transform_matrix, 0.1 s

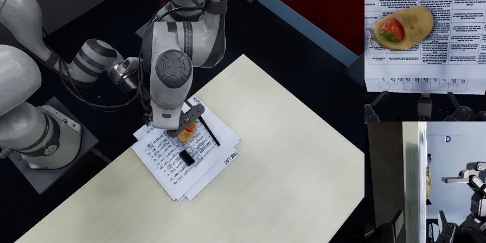R 149 -6 5, 100 -10 0, 0 1 100, 58. L 169 2 38, -20 2 -98, -10 -100 0, 88. Camera 426 -185 755, -25 27 -93, 73 68 0
right matrix: 0.098 0.004 0.995 0.149 0.995 0.009 -0.098 -0.006 -0.009 1.000 -0.003 0.005; gripper: 0.058
left matrix: 0.974 -0.097 -0.203 0.169 -0.095 -0.995 0.022 0.002 -0.204 -0.002 -0.979 0.038; gripper: 0.088

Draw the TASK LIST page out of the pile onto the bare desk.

right matrix: 0.097 0.000 0.995 0.149 0.995 0.010 -0.097 -0.005 -0.010 1.000 0.001 0.005; gripper: 0.057
left matrix: 0.974 -0.097 -0.204 0.168 -0.095 -0.995 0.020 -0.001 -0.205 -0.001 -0.979 0.028
